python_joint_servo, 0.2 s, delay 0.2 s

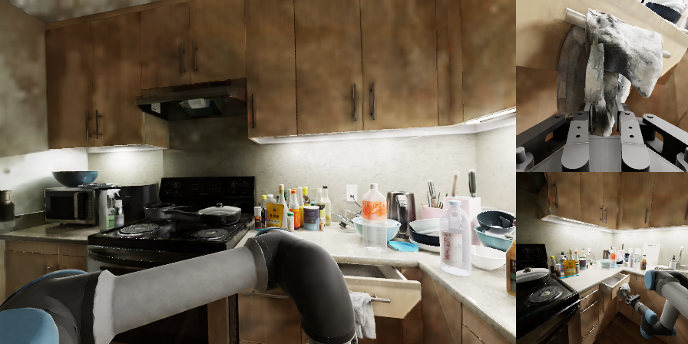R joints -221 -2 87 -255 -72 -24, 674 -312 -166, 91 -39 -16, -32 -88 35, 24. Camera -70 -312 368, 93 38 0, 38 -93 -2
arm.servo_j([-3.862, -0.041, 1.513, -4.443, -1.259, -0.418])
arm.gripper.move(0.024)

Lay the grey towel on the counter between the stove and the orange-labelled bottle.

arm.servo_j([-3.788, -0.084, 1.582, -4.479, -1.536, -0.661])
arm.gripper.move(0.014)
